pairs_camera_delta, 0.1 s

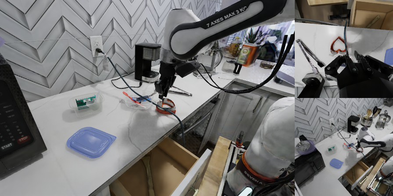R 74 -12 666, -10 83 55, -65 37 -67, 30. Camera 446, 5 -85 -52

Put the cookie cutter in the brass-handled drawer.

position x=+1 y=-17 z=+24 rotation rx=-1.9 ry=-4.4 rz=-5.8 grip=-1
